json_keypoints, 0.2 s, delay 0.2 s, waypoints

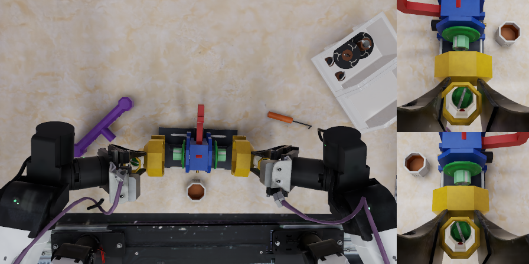R 261 -120 157, 3 85 -52, 100 -4 -2, 35. L 265 131 162, -1 -86 -52, -100 1 0, 35. Camera 401 23 783, -11 -3 -99, 0 -100 3
{"right": {"points": [257.8, -222.4, 219.6, 233.6, -118.9, 157.5, 288.4, -121.1, 156.7]}, "left": {"points": [266.0, 233.5, 224.5, 237.6, 131.1, 162.3, 292.8, 130.7, 162.2]}}

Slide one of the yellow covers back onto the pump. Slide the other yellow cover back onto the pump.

{"right": {"points": [260.3, -214.5, 209.8, 252.8, -111.7, 147.4, 272.8, -112.3, 147.2]}, "left": {"points": [271.7, 226.7, 210.7, 260.9, 124.1, 148.6, 280.9, 123.8, 148.9]}}
